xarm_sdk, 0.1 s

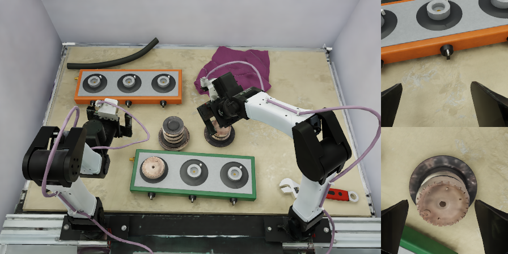R 342 -80 64, 37 25 -89, 55 -84 -1, 88. L 369 278 67, 97 -14 -22, -15 -99 -7, 88. Camera -175 32 962, 49 -1 -87, 1 -100 1
right.set_servo_cartesian([341.8, -80.3, 64.0, -179.4, -26.7, 32.9])
right.set_gripper_position(850)
left.set_servo_cartesian([368.8, 277.8, 67.4, -163.1, -76.9, -25.4])
left.set_gripper_position(850)

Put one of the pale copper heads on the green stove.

right.set_servo_cartesian([343.7, -80.3, 61.9, -179.7, -27.0, 33.0])
